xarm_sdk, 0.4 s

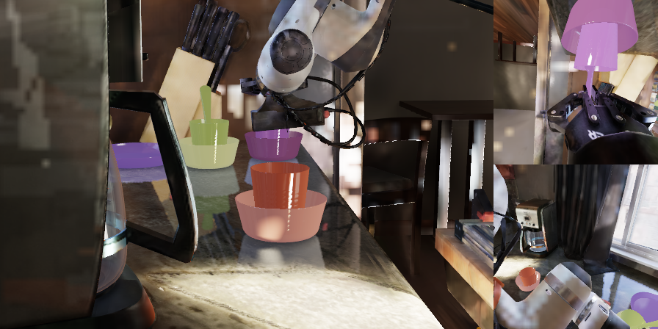R 399 -499 135, 4 -96 -28, 100 6 -7, 17. Camera 479 1007 271, -2 -98 -19, -100 2 0
arm.set_servo_cartesian([398.6, -499.4, 134.8, -166.1, 73.1, 106.9])
arm.set_gripper_position(163)

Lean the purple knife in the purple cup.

arm.set_servo_cartesian([402.4, -502.8, 123.4, -166.5, 73.6, 106.3])
arm.set_gripper_position(1)
